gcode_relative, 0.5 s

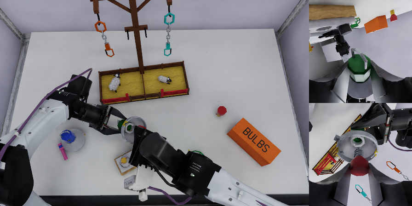R 248 17 207, 42 60 -69, 15 70 70, 32. L 294 78 127, -11 -77 -63, 90 -34 26, 36. Camera 68 -35 899, 37 2 -93, 0 -100 -2

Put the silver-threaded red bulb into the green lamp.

T1 G91 G1 X4.6 Y5.5 Z-6.0 A0.7 B0.3 C0.5 S0.0
T2 G91 G1 X-0.4 Y0.1 Z0.0 A0.0 B0.0 C0.0 S0.0
